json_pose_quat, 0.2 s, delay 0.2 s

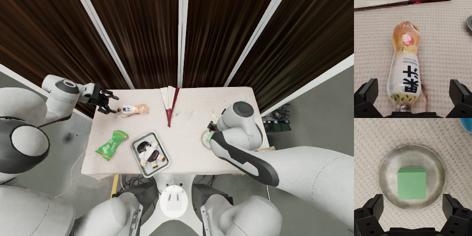R 387 -249 132, 0 -1 -100, -56 -83 1, 70. L 564 361 127, 4 -67 -74, -100 -6 1, 85. Camera 182 -19 861, 38 0 -92, 2 -100 1
{"right": {"position": [0.387, -0.249, 0.132], "rotation": [0.006, 0.956, -0.292, 0.002], "gripper": 0.070}, "left": {"position": [0.564, 0.361, 0.127], "rotation": [0.248, 0.682, -0.637, 0.261], "gripper": 0.085}}

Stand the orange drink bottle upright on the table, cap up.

{"left": {"position": [0.574, 0.369, 0.124], "rotation": [0.232, 0.687, -0.640, 0.253]}}
